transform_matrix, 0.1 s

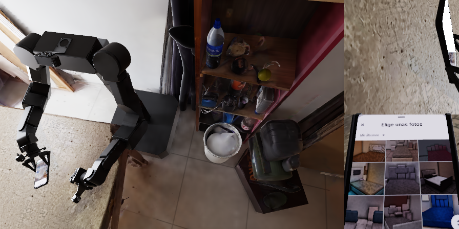R 491 -199 100, 68 54 -49, 57 -82 -11, 80. L 505 63 161, 25 -82 -51, -22 -56 80, 49. Camera 431 639 1068, -35 -20 -91, -24 96 -12
right matrix: 0.459 0.568 0.683 0.491 0.200 -0.815 0.543 -0.199 0.866 -0.113 -0.488 0.100; gripper: 0.080
left matrix: 0.943 -0.217 0.254 0.505 0.093 -0.559 -0.824 0.063 0.321 0.800 -0.507 0.161; gripper: 0.049

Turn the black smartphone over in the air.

right matrix: 0.384 0.694 0.609 0.502 0.270 -0.715 0.644 -0.192 0.883 -0.083 -0.462 0.113; gripper: 0.060
left matrix: 0.965 -0.183 0.186 0.511 0.071 -0.501 -0.863 0.052 0.251 0.846 -0.471 0.162; gripper: 0.050
